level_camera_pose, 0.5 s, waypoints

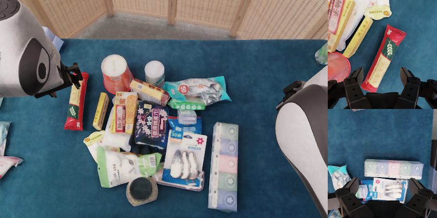R 267 531 158, -2 100 -1, -8 -1 -100, 85. L -297 678 321, -1 100 -1, -91 -2 -41, 62. Camera 844, 0 93 35, 100 0 0
R567633289498600499492499400085 L426669330499600499409498459062

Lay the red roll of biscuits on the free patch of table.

L423698336500600500400500499062
